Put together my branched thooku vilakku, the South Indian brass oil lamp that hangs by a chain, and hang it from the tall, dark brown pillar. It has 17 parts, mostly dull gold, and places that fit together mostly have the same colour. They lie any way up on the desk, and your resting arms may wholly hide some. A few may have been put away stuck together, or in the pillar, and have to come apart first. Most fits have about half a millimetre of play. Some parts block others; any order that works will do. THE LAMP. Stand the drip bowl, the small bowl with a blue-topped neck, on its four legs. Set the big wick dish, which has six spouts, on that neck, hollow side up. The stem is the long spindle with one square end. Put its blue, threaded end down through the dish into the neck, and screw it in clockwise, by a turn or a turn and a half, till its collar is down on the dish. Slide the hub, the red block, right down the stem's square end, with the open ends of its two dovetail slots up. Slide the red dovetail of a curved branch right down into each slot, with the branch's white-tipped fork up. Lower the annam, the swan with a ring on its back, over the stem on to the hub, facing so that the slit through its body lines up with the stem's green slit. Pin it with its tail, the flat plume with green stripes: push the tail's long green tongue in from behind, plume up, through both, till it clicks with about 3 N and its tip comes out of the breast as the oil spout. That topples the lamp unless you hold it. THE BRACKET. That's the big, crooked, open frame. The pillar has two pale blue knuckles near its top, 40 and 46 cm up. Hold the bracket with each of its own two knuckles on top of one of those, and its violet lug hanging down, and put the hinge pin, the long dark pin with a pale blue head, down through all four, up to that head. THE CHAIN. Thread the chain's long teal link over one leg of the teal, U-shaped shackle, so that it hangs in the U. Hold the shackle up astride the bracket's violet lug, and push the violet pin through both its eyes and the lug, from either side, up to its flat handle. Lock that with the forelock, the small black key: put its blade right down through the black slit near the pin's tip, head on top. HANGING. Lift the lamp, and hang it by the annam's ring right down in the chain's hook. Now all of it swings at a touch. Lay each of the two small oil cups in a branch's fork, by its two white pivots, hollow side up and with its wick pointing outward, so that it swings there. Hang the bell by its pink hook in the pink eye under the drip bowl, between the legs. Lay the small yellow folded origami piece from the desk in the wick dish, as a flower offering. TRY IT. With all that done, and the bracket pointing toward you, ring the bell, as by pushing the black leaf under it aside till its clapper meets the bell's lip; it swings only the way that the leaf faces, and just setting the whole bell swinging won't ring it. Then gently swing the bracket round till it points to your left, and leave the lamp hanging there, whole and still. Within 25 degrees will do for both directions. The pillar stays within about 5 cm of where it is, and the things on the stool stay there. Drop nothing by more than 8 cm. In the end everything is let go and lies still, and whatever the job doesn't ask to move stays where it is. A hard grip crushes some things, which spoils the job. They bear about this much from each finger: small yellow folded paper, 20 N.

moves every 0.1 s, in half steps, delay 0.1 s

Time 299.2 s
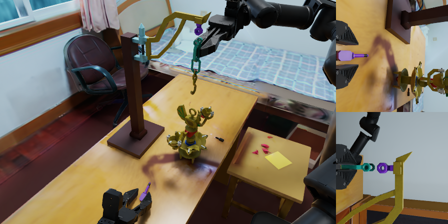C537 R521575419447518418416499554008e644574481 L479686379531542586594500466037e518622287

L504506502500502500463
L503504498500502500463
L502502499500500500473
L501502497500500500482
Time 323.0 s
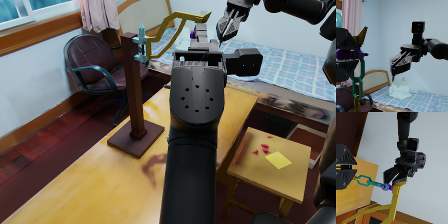C537 R536561434452526416412487546008e651572480 L520558413505500600500600500020e514593272

R453398473473518498493e465488500
R452402468473516498493
R466442467483508499493
R480480468
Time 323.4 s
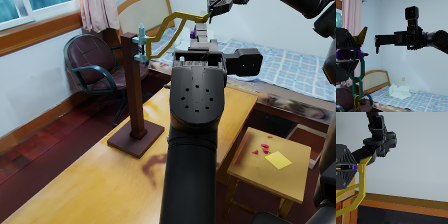C537 R528546429444514418417496556008e646569480 L520558413505500600500600500020e514593272

R486498473
R492500475
R494500478
R493500481
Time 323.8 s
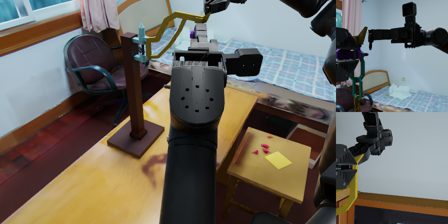C537 R525546426444514418417496556008e643569480 L520558413505500600500600500020e514593272

R493500481
R493500481
R494500483497500499493
R499500487
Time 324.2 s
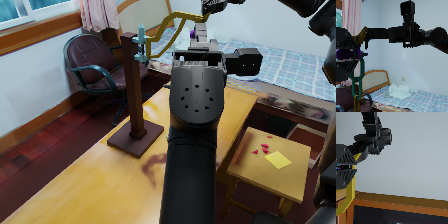C537 R524546424444513418417497556008e642569480 L520558413505500600500600500020e514593272

R502500492
R501498495
R501498495
R501500495
R501500495
R502500496
hold
